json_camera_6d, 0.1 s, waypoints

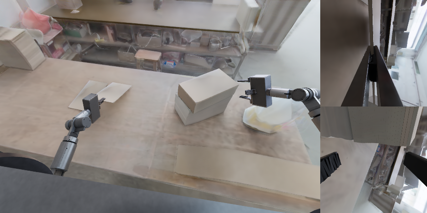R 495 -108 931, -37 -19 91, -27 -92 -30, 96. L -386 -47 1037, 24 -48 84, 9 -85 -51, 0. Base. Head 8 52. Camera 900, 0 -62 -78
{"right": {"position": [0.495, -0.108, 0.931], "rotation": [-0.892, 0.353, -0.283, -0.267, -0.915, -0.301], "gripper": 0.096}, "left": {"position": [-0.386, -0.047, 1.037], "rotation": [-0.967, -0.198, 0.163, 0.089, -0.854, -0.513], "gripper": 0.000}, "base": [0.000, 0.000, 0.000], "head": [0.146, 0.900]}

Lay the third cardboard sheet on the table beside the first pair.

{"right": {"position": [0.494, -0.109, 0.931], "rotation": [-0.888, 0.359, -0.288, -0.268, -0.912, -0.310], "gripper": 0.096}, "left": {"position": [-0.385, -0.043, 1.046], "rotation": [-0.966, -0.203, 0.161, 0.093, -0.852, -0.516], "gripper": 0.000}, "base": [0.000, 0.000, -0.001], "head": [0.146, 0.896]}
